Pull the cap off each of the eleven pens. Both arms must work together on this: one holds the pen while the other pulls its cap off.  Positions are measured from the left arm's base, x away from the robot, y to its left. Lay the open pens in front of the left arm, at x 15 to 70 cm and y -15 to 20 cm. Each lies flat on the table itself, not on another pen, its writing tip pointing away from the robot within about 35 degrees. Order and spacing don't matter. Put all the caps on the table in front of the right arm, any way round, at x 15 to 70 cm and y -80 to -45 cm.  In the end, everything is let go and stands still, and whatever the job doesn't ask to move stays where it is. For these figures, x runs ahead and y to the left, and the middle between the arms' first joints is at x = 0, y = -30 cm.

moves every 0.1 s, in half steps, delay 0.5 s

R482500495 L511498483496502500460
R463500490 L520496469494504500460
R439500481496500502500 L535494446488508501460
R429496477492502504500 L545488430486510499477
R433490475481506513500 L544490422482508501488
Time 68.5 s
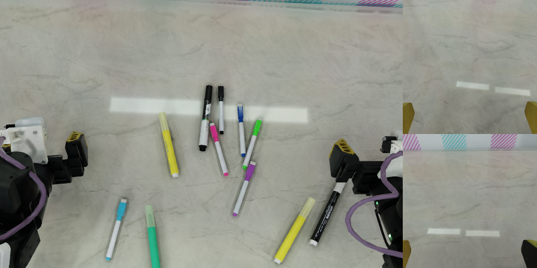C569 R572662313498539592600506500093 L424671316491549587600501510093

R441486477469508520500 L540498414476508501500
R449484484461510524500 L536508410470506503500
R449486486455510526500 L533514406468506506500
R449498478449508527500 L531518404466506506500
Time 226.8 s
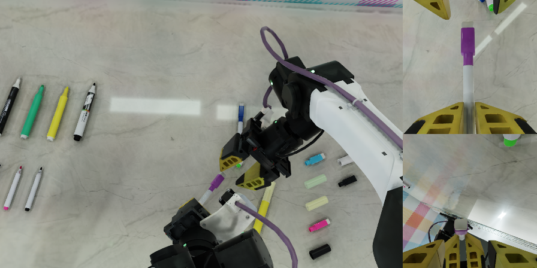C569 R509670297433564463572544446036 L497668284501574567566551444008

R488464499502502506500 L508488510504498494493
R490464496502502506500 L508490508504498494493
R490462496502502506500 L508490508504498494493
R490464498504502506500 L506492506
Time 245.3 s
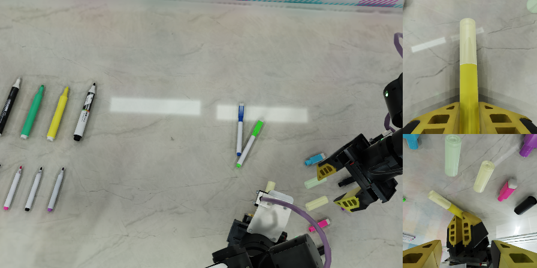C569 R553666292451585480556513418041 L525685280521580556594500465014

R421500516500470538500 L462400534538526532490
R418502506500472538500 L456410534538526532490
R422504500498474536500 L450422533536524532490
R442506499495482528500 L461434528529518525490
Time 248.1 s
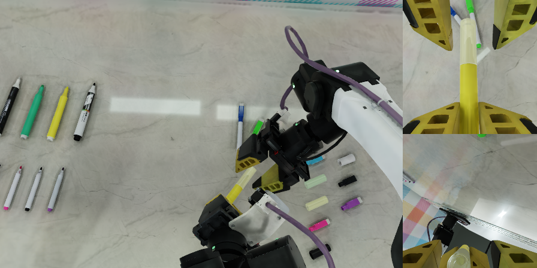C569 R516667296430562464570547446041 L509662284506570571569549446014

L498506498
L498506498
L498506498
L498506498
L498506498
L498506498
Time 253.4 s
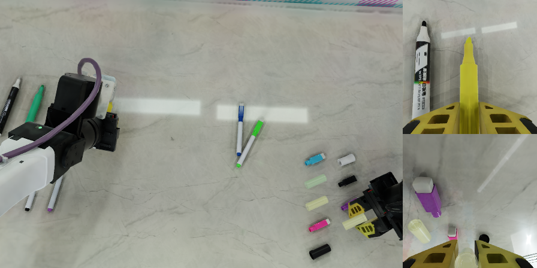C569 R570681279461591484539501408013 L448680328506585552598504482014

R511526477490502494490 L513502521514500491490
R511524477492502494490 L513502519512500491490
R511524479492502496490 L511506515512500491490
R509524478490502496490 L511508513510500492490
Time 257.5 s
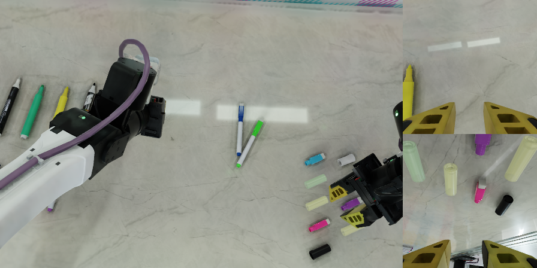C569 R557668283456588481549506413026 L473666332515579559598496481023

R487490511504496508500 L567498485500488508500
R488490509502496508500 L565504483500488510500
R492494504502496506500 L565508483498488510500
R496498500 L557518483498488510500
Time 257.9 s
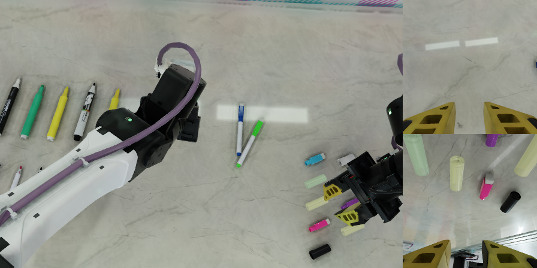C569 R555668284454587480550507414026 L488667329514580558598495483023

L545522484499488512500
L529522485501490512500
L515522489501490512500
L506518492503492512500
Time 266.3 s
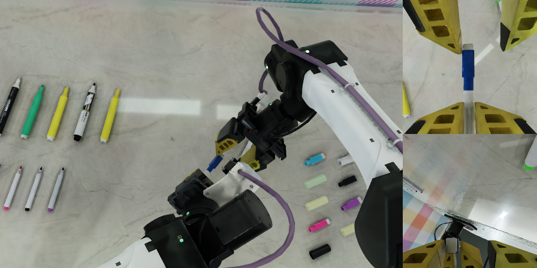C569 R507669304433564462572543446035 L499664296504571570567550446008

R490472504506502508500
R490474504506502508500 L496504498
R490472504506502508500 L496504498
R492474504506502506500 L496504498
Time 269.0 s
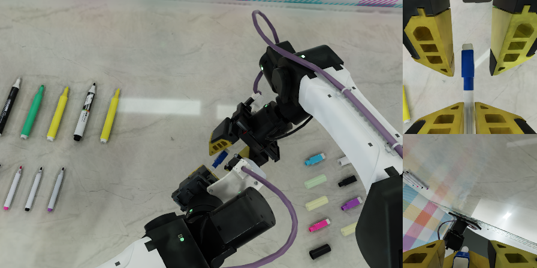C569 R504668304430562464570547446035 L501661297507569572569549446008

R502502500500500498491 L496502500
R510498507502502498491 L488506491496498506493
R519496517502504500491 L479508483495498512493
R527492525508504498491 L467512474489498521493
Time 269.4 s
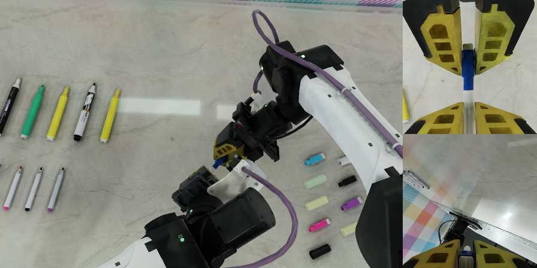C569 R504667304430561464569548446010 L502662296507570571569548446008

R538488536514506495491 L456514466485498527493
R548488546518508495491 L448520457482500535493
R559486553522510495491 L440526451478500541493
R561490519516510491491 L438516471485496523493
R557496485509508488491 L441504489492492504493
R564506457501510484491 L434500501498486490493
R568516449497514480491 L430498509497482480493
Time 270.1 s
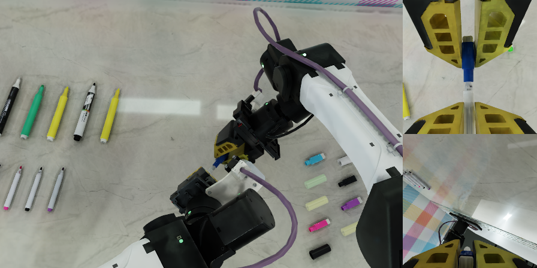C569 R506667306430563466569548446010 L499662295504572569567549445008

R576524452493518478491 L435498517497480472493
R578528454493522476491 L449498521498480466493
R576526454491522474491 L457498520500482462493
R576526452489522475491 L461498522502482462493
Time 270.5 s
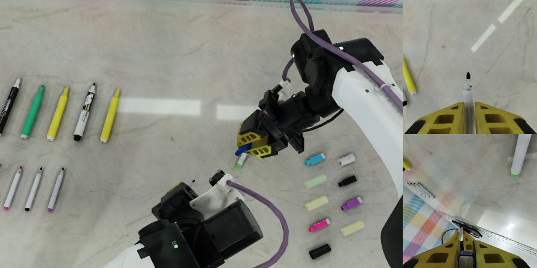C569 R516663308430567475567549444010 L489665289493577563561553441008

R574526452489524473491 L461498522502482460493
R578528448487524473491 L461496524502482460493
R577528444485524471491 L461496524502482458493
R577528444485524471491 L463496526504482458493
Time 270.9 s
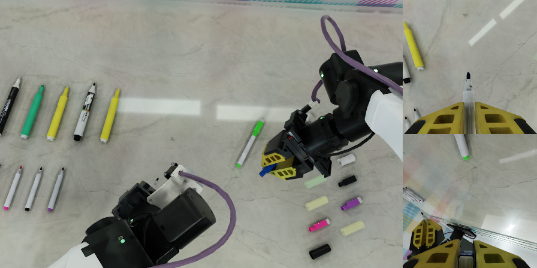C569 R527664299434572478565541436010 L474666290491579560571547448008

R579528442485526471491 L465498526504484460493
R579528440483526471491 L465498528504484460493
R579530440483524473491 L465500528504486460493
R579532438481522473491 L465504528506486460493
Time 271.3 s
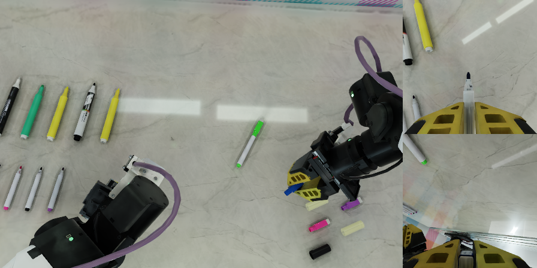C569 R538665291440578482561531427010 L461667291495581558583536457008

R579538434481522473491 L469512528506488462493
R577544432479522473491 L473518529508492464493
R571554432479520475491 L483524531510494467493
R563560441481518477491 L494526532513498471493
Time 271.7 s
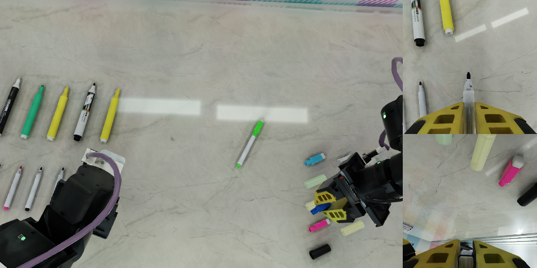C569 R550666283447584486554520418010 L449668293499582557592523469008

R548554458485512481491 L508514534513502477493
R535554470489506485491 L516514533513506483493
R527554479493504486491 L518516531511508487493
R523556479492504490491 L515520527509508490493
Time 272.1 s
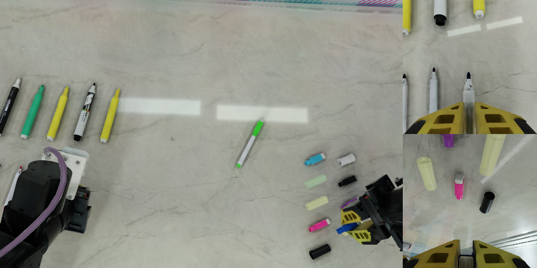C569 R562669274455588487545510411010 L438674293502584555598509482008

R519548479492504490491 L513516525510508492493
R515544483492502492491 L513510527510508494493
R511546483490502494491 L515506525510508494493
R509546482488502495491 L513508523510508494493
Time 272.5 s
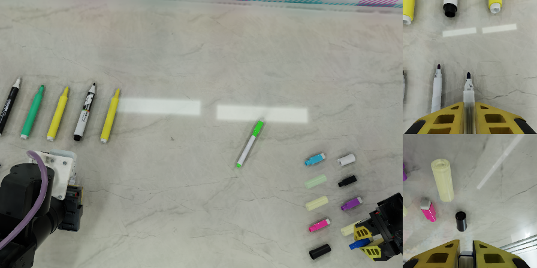C569 R568675269460590486540503408010 L436678294506582556599502485008

R509546480488502497491 L513510521510506494493
R509546478486502497491 L511508519508506496493
R507544478486502497491 L513506521508506496493
R507546478486500497491 L513506521508506494493
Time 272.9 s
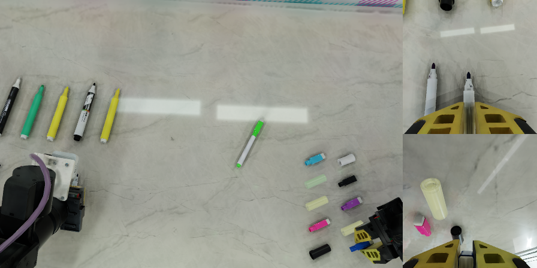C569 R570679269462592488539504408010 L436682294508582556599501485008

R507540476484500497491 L513506519508506496493
R505536476484500497491 L511504517508506496493
R505532474484500497491 L511500519508506496493
R505528474486500497491 L513498519508506496493
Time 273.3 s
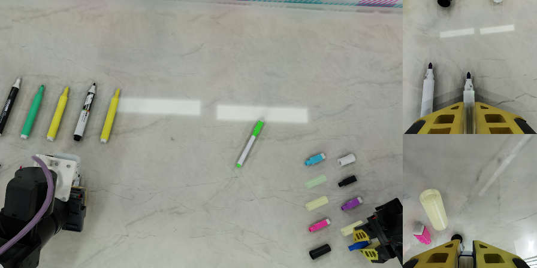C569 R570681269462592489538505408010 L436684294508582557599501485008

R505528474484500497491 L513498517506506496493
R505528472484500497491 L511500517506506496493
R505524476486500499491 L511498515506506496493
R503514484492502498491 L509496514506506496493
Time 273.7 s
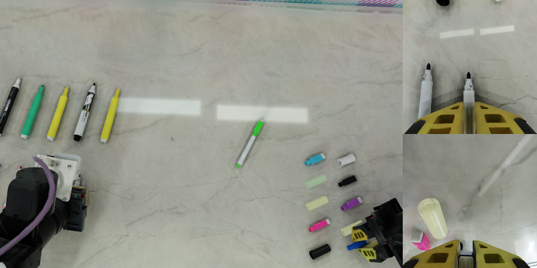C569 R571683269462592489538505408010 L436685294508582557599501485008

R504506494 L506496510504504496493
L504496508
L502498506
L502498504
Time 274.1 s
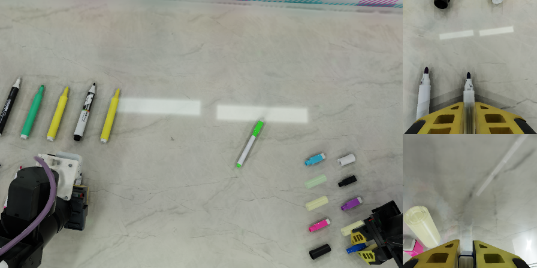C569 R571686267463592485539501408010 L436685295509581558599501484008

hold
hold
hold
R498498500500500500514 L500498502500500500514
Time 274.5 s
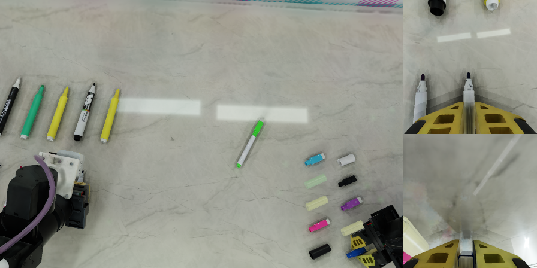C569 R571687266464592483538498408010 L437685296511580559598499482008

R498498500500500500512 L500498502500500500510
R498498500500500500510 L500498502500500500508
hold
hold
hold
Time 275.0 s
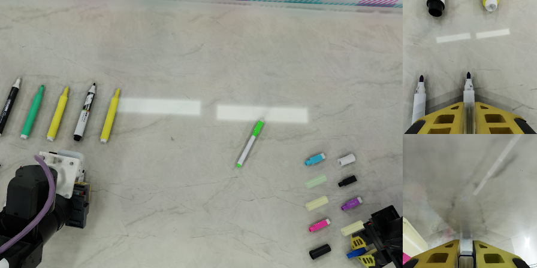C569 R571687266463592483538498407011 L438685297512580559598499482008

R498484502 L500482502
R500470502 L500466502
R496442504 L506438502
R492414508 L512416501
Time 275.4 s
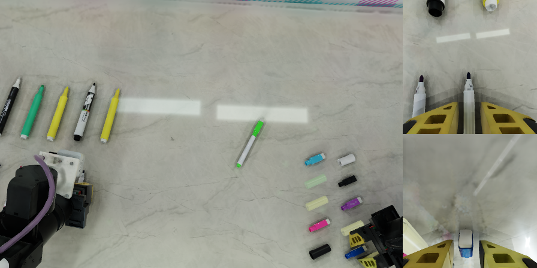C569 R571687266464592483537498407021 L437685297512580559598499482018

R479400519502498504500 L530414501498502502500
R465400520498498508500 L544428494494504502500
R445416521493498512500 L561456487488506505500
R431428523491500516500 L563470487488502505500
R425446528491502516500 L568482495490500506514
R425462530489504517500 L570494499490498506514
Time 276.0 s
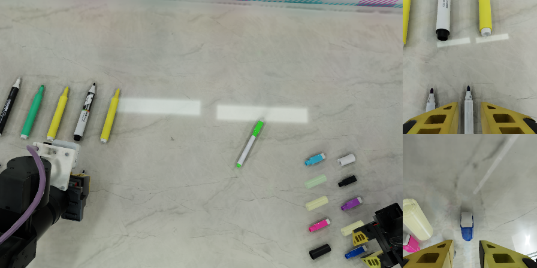C569 R571681267464592484537498407021 L439675300513577562598498482018

R439478523489506515500 L570506503490498506508
R453482518491506512500 L570506505492498506500
R471484511493506510500 L573504508496498506500
R478484509496504508500 L575502510496500506500
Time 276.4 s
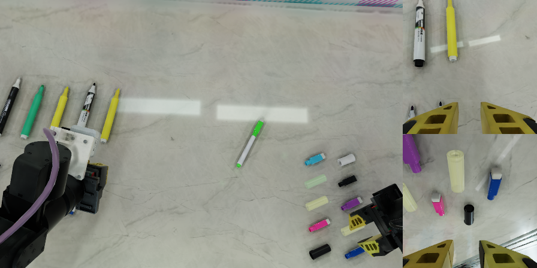C569 R565670272462591484540500408021 L451665302519577561596497474021

R484486507496502506500 L575502510498500506500
R486486505496500506500 L575502510498500506500
R486486505498500506500 L575504510498500506500
R486488505498500506500 L577506510496502508500
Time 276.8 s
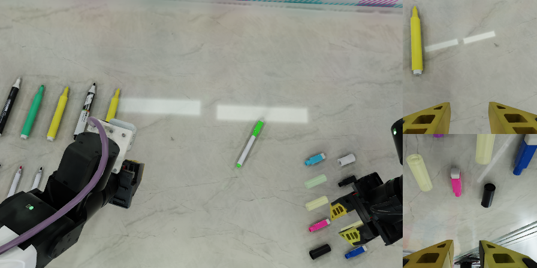C569 R557668276458589481539499408021 L465665303521579557595497469031

R490490502 L575506510496502508500
R494494500 L574506506496502508500
R496496498 L574510504496502508500
R498498500 L574512504496502508500
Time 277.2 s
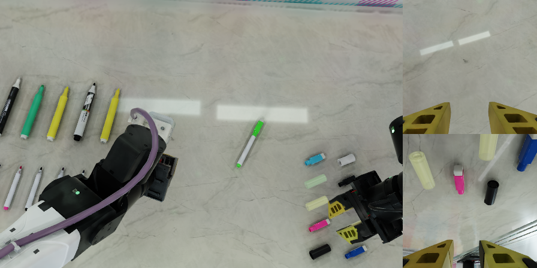C569 R556668276457588481537498407021 L480665307524579556593497465031

L574520504496502510500
L572524504496502510500
L566532503496500510500
L554536499496500510500
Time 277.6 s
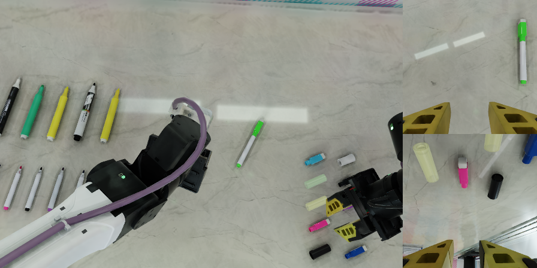C569 R555667276455587480537498407021 L494665310528579555591496460031

L540536496496498510500
L526538493496498510500
L518536493498498510500
L512536493498498508500
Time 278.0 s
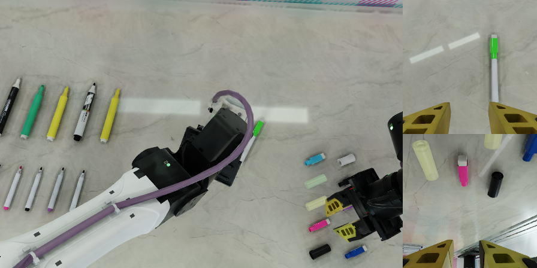C569 R555667276455587480537498407021 L509666313530579554589496455031

L512532493500498508500
L514524495502498506500
L516516497
L516512499
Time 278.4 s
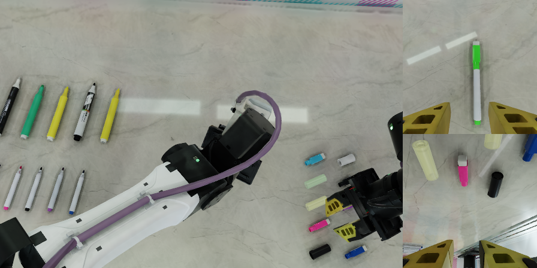C569 R555667276455587480537498407021 L517671314531580552588496453031

L516512501
L516516501
L514512501
L512506499
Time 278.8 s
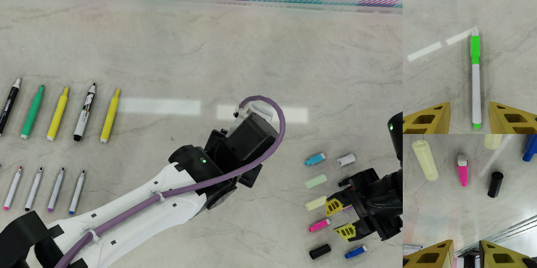C569 R555667276455587480537498407021 L517676314529582550588497453031

L510502500
L510500500
L510502500
L508502500
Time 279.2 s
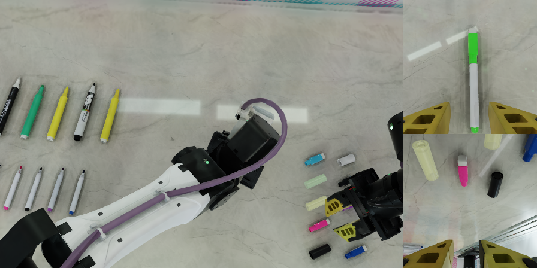C569 R555667276455587480537498407021 L518678314529582550588498453031

L508502500
L504500502
hold
hold
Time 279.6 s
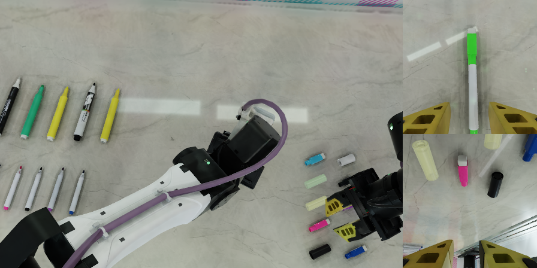C569 R555667276455587480537498407021 L518678314529582550588498452031

hold
hold
hold
L500514500
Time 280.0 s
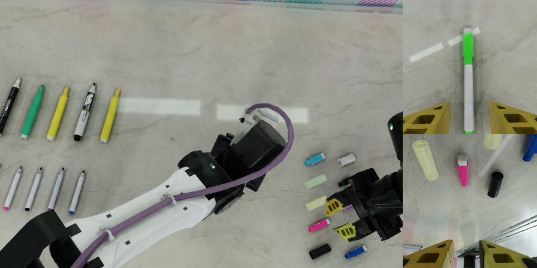C569 R555667276455587480537498407021 L520678313528581552588500453031

L500524500
L500524500
L498526498
L496524496
L494526496
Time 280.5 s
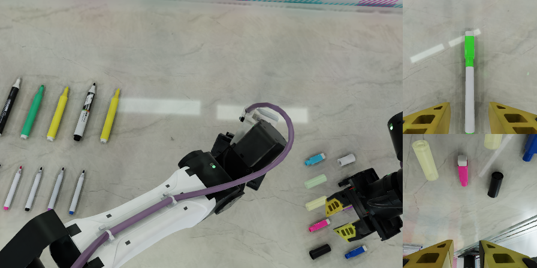C569 R555667276455587480537498407021 L520678314528581552589500454031

L492532494
L490530493
L488532491494502504500
L486534491494502504500
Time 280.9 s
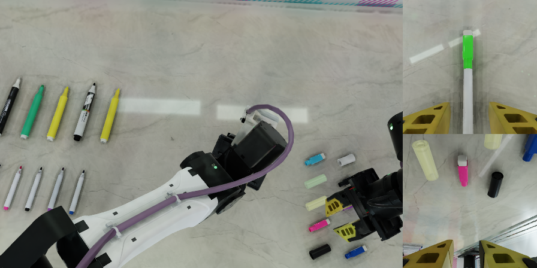C569 R555667276455587480537498407021 L521680315528580553589499454031

L485532489494502504500
L485528489494502504500
L485526489494502504500
L483524489494502504500
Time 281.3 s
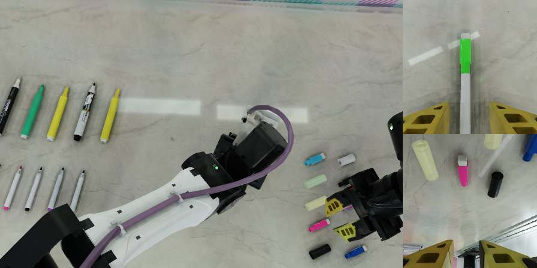C569 R555667276455587480537498407021 L521682315529579554589499454031

L483524489494502504500
L483526489494502504500
L485522489494502504500
L494514490
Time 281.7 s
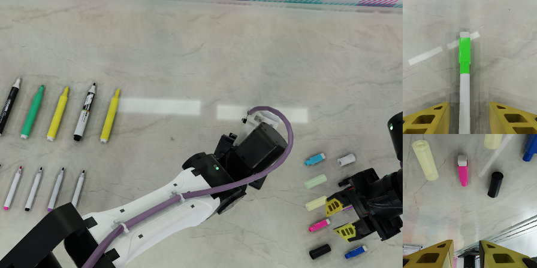C569 R555667276455587480537498407021 L522683315529579554589499454031

L498506494
L498506494
L498510494
L498514494
L500500500500500500500
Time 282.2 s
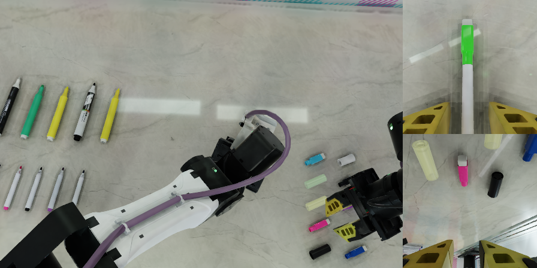C569 R555667276455587480537498407021 L520685314528580553589499454031

hold
hold
hold
L500500500500500500469
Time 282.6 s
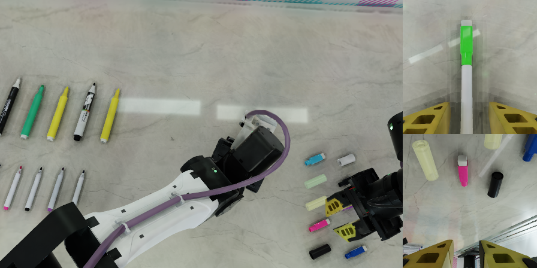C569 R555667276455587480537498407021 L521685314529580553589499454031

L500500500500500500469
L500500500500500500488
L500500500500500500493
L500500500500500500493
L500500500500500500493
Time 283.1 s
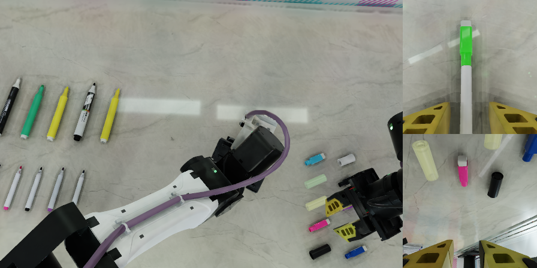C569 R555667276455587480537498407021 L521685314529580553589499454022

R490500508498500502515 L500488500
R479500519498500504515 L500472500
R462498536496500506508 L496446496
R448494547496500510500 L490420494500502500493
R439492555495502514500 L477400485496516496493
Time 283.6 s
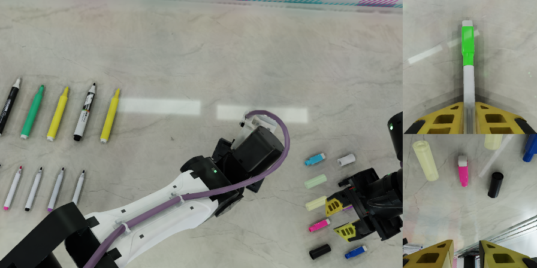C569 R555667277455587480537498407021 L521685314529580553589499454008

R437490553493504518500 L469382478492530490493
R434488551491506518500 L459380476491542484493
R434488547489506521500 L451396472491548482493
R432486543487504521500 L450424462489552485493
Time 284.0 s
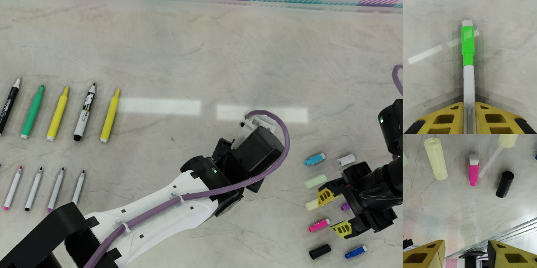C569 R552667280455587479539498408035 L520685314529580552589499454008

R432486539485504521500 L454440452487556485493
R432488533483504521500 L457446446487560485493
R429488528483504521500 L455444444489560481493
R425488520483504521500 L453442444491560480493
